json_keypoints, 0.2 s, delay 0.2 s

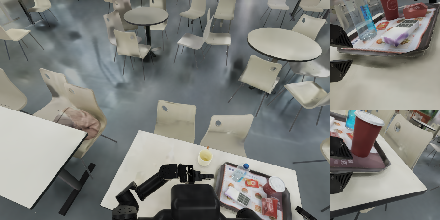R 129 -678 62, 78 36 -52, -21 -63 -75, 24. L 325 -209 57, 16 -82 -55, 15 57 -81, 24. Camera -55 78 1170, 66 0 -75, -1 -100 -1
{"right": {"points": [35.6, -720.5, 123.8, 133.7, -663.8, 78.5, 124.4, -691.6, 45.2]}, "left": {"points": [305.1, -110.8, 123.4, 328.3, -196.4, 39.6, 321.4, -221.7, 75.2]}}

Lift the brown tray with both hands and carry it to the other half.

{"right": {"points": [36.6, -720.4, 116.6, 135.3, -664.6, 71.6, 125.5, -691.5, 38.3]}, "left": {"points": [303.0, -121.0, 121.5, 324.9, -206.0, 36.8, 316.9, -231.5, 71.6]}}
